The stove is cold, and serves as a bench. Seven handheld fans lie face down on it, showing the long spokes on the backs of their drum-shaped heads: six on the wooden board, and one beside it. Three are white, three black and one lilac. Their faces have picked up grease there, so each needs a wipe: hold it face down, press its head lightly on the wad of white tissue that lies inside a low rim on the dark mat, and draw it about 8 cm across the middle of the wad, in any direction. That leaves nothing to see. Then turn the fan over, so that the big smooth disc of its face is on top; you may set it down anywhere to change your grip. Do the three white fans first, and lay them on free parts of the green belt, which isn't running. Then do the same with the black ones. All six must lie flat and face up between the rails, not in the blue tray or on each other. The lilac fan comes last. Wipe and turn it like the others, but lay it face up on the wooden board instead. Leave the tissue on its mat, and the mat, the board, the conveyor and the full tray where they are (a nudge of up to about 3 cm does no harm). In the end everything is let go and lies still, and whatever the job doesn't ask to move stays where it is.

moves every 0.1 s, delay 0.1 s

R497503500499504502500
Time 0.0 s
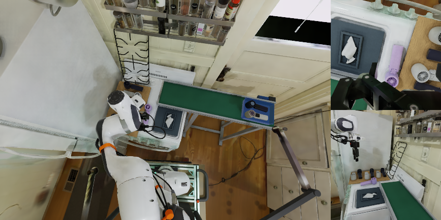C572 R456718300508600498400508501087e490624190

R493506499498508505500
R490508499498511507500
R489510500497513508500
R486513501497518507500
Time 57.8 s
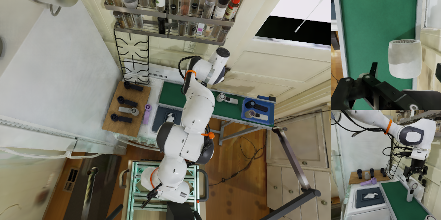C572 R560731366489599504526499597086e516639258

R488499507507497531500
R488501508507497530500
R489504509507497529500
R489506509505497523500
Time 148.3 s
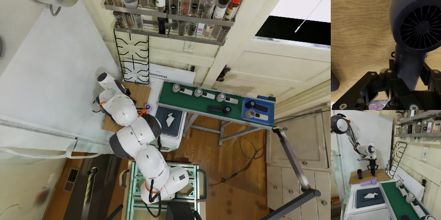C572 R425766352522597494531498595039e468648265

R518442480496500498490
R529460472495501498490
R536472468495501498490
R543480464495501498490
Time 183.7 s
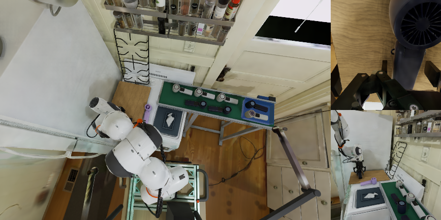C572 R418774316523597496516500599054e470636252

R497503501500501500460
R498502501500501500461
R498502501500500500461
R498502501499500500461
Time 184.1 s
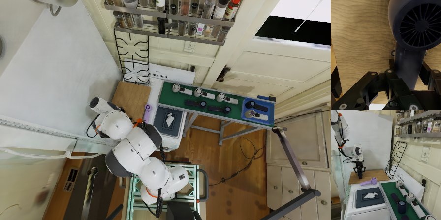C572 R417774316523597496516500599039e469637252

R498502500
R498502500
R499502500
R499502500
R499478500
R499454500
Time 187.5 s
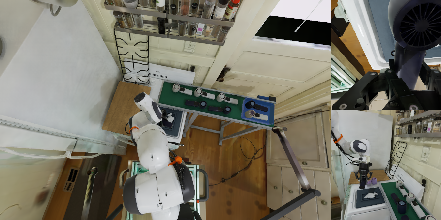C572 R498754302537591480543502590039e493622222

R555502484501500496490
R552505484500499497490
R541517486
R531525489500498498490
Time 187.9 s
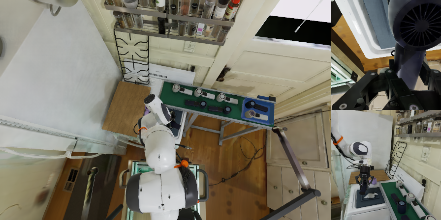C572 R512756299539589478546501589039e495622221

R522530491500497498490
R517529492
R512519494
R510509495
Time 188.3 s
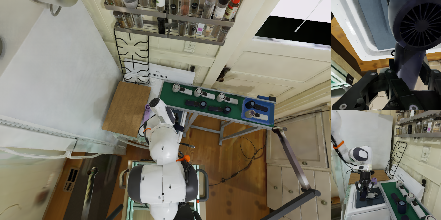C572 R517765298540589478546502589039e496622226

R509501496
R509496497
R509494498
R509494498
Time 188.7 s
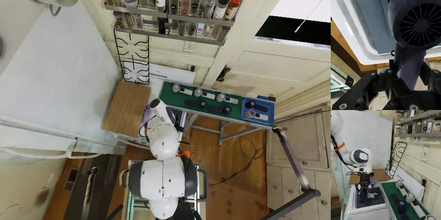C572 R518767297540589478546502589039e496623229

R507501497
R504506496
R500510496
R498512496
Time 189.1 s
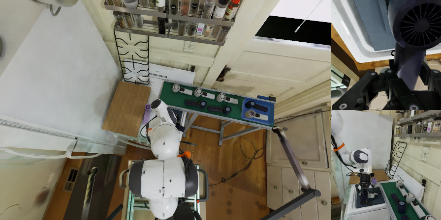C572 R520768297541589479545500589039e496623229

R498513497
R499513498
R499513499
R499514499
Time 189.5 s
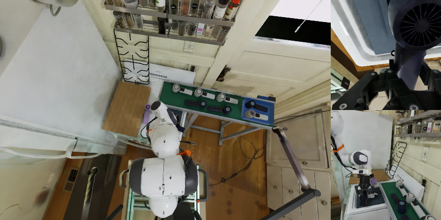C572 R520770297541589480544500590039e496623230

R499511499
R499509499
R499508499
R499508499
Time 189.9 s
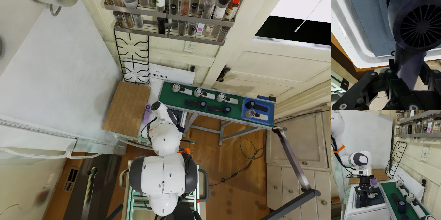C572 R520772297541589480544500590039e496624232

R498507499
R498506499
R498504500
R498502501
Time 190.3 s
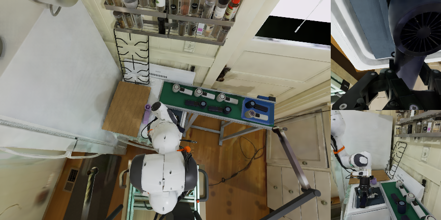C572 R520773296541589479545500589039e496624233

R498500501
R498499501
R498498501
R499498501
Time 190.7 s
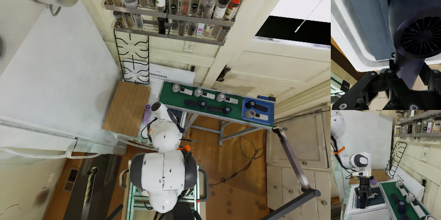C572 R520774296541589479544500590039e496624234

R499498501
R500498501
hold
R501498500
R501498500
R504500504498501496490
R506501508496501492490
R508501515496501492490
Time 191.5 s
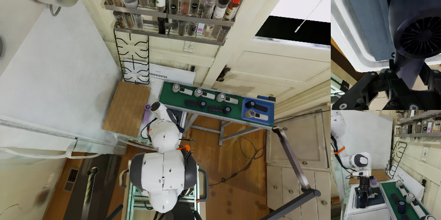C572 R520774297542588479544501590039e496625235

R509502522496501492490
R510503529498501494490
R510502533499501495490
R510502534499501495490
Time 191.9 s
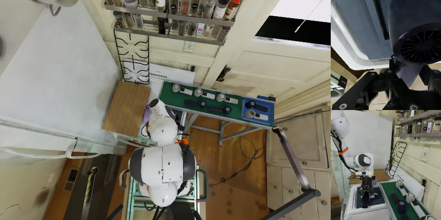C572 R521774301546586476544502590039e495626240

R510502534499500495490
R510502532498500495490
R510502529498500495490
R509502525497500494490
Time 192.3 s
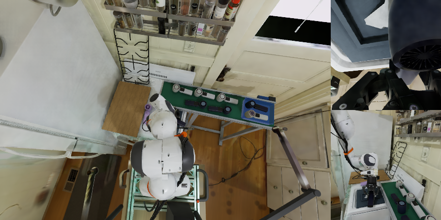C572 R523774309548584475545500589039e495629246

R508503523496499494490
R506503518497499495490
R505504515498499496490
R503491507500498500490
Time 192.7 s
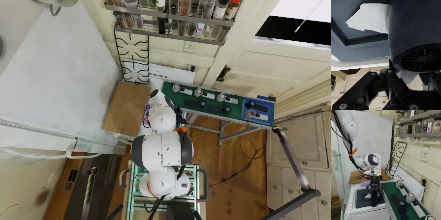C572 R524773315550582473546500589039e495631250

R501478499502498505490
R500458497506498512490
R500439495509499519490
R502431496512499524490
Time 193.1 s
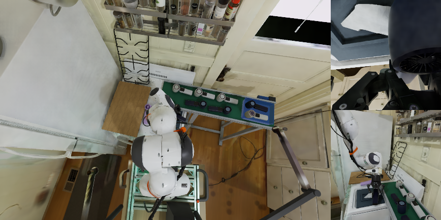C572 R524770317547585475545501589039e495630248

R503432496514498526490
R501447500514496526490
R498462504514495526490
R496477510513494526490
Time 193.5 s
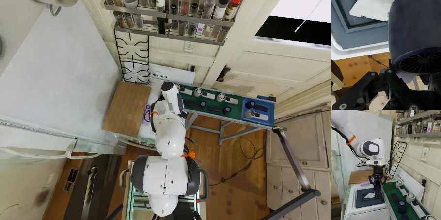C572 R524752321524596487545501589039e498623230

R496487516512494526490
R498493521511493526490
R499495525511493526490
R501495530511493525490
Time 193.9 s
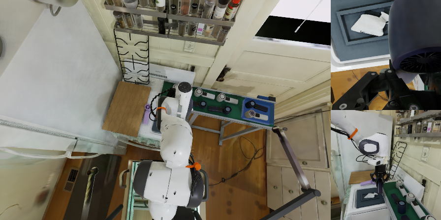C572 R523748326497600500540501592039e500623226

R502496534510494525490
R502498535509493525490
R501498534508493526490
R500497535508493526490
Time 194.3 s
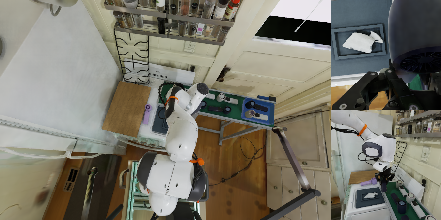C572 R522747335472595511534500594039e502624232

R500497536508493527490
R500498535507493527490
R501500535507493528490
R501508530507494526490
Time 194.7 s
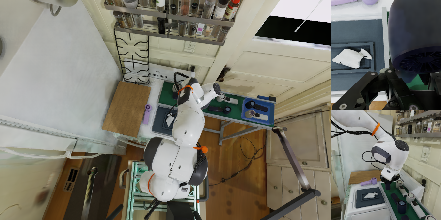C572 R522746345445582516528500596039e507630245

R502514524506495524490
R500517519505496520490
R499512514504497514490
R498503510502498509490
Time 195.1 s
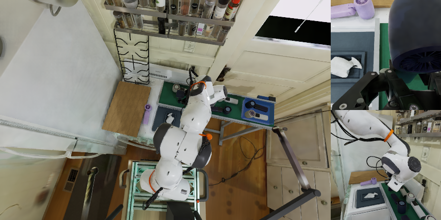C572 R523752350430570518525501597039e513636256

R496495507502498506490
R496489505501499504490
R496488503501499504490
R497489502501499503490
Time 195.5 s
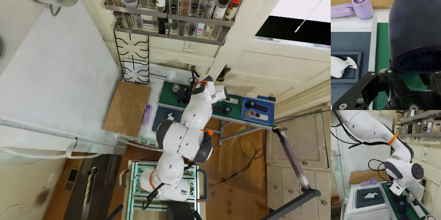C572 R523754352428567517524501597039e515639259

R498492500
R499500500
R499506499
R499510499
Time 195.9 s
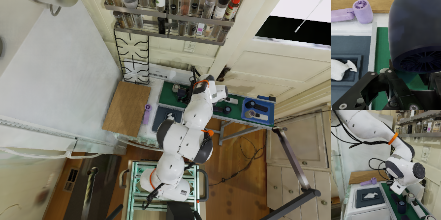C572 R522752352426565517523500597039e515640260

R499513499
R499514499
R499515499
R500514500
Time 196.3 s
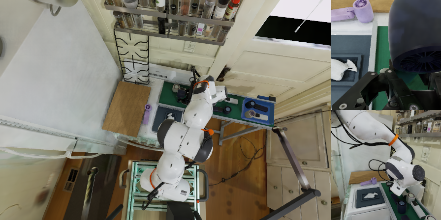C572 R522754352425564517523501597039e515640260

R501511500
R501508501
R502506502
R501505502
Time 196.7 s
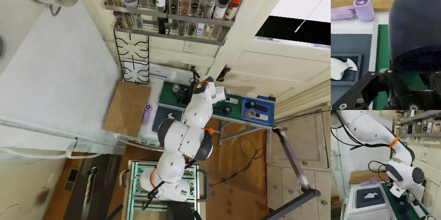C572 R522756351425564517523501597039e516641261

R501505502
R502505502
R502505502
R502505502
R500504501500501496490
R498503501499501493490
R498503501499501493490
R498503500499501494490
R498503497498500495490
R499502496498500496490
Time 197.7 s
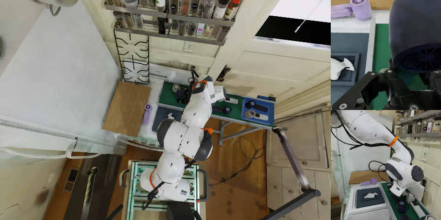C572 R521756353427566518523500597039e515641261

R499502495498500496526
R499501495498500496526
R499501495498500496536
R497499493498500497529
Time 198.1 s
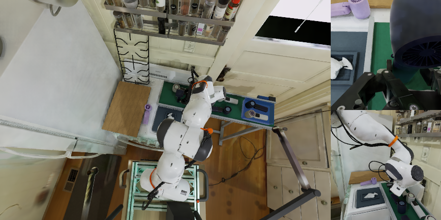C572 R522756354428567519524499597056e515640261

R503476490497500496530
R509454488496500495521
R509437487495500489511
R506427487493500485500
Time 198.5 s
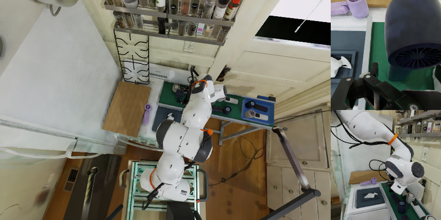C572 R525750354431570519524498597086e513638257

R498434486492500480500
R493447487491500476500
R492467487491500474500
R493483486490501473500
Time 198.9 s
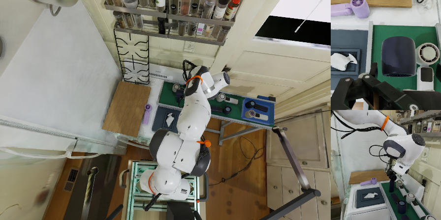C572 R525733355445582515523498597086e509631248

R497495485490502473500
R499500484491502473500
R501501485492502474500
R501500485492502474500
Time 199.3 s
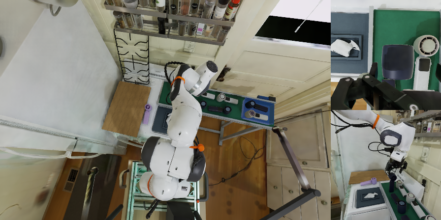C572 R524730355469595508522499598086e503628243

R501499486493502473500
R501498486493502473500
R500498487493501473500
R501498487493501473500
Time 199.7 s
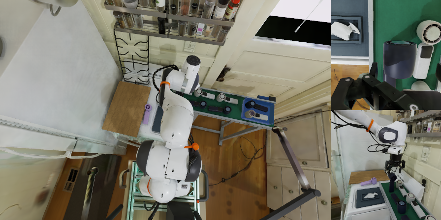C572 R524730354495600501522500597086e500627242

R502499488493502473500
R503499488493502473500
R505500487493502473500
R506501489492502472500
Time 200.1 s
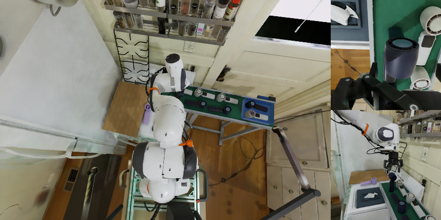C572 R523730354521598496522499598086e497627243

R507505490492502473500
R508508492493502474500
R508510495494502480500
R509509497496503486500
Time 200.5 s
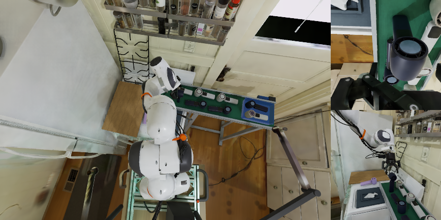C572 R523733351544590491521500598086e493629246

R510507498497503490500
R511504498498502492500
R510502497498502493500
R508502496498502493500
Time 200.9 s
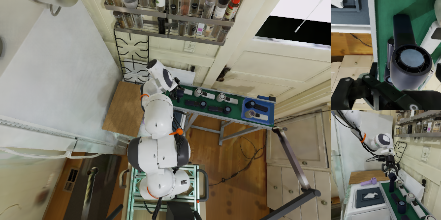C572 R523737352549586488522500597086e492630249

R507502497498501493500
R507500497499501494500
R506498497499501494500
R507496498499501495500
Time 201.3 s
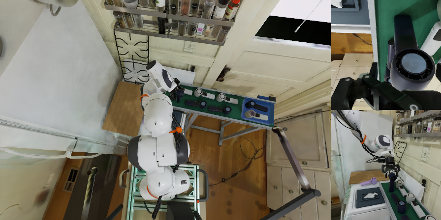C572 R524739351551585487523501597086e491631251

R507494498499501495500
R507494498499501495500
R507494497499501495500
R506495497499501496500
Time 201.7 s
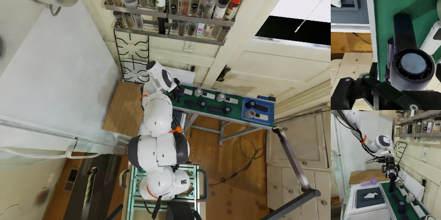C572 R524739351552585487523500597086e491631251

R504497498
R503498499
hold
hold
